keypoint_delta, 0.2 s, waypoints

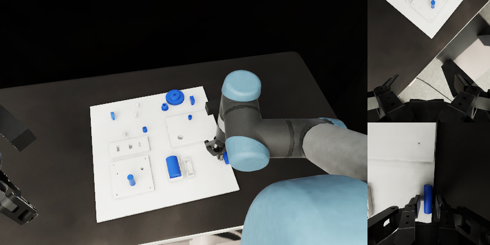R 113 725 395, 0 100 1, 96 0 27, 26. L -278 447 165, -1 100 2, 79 2 -61, 85. Camera 756, -1 82 57, 100 1 0

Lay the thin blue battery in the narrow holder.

R500500501525499507475499493 L500500500
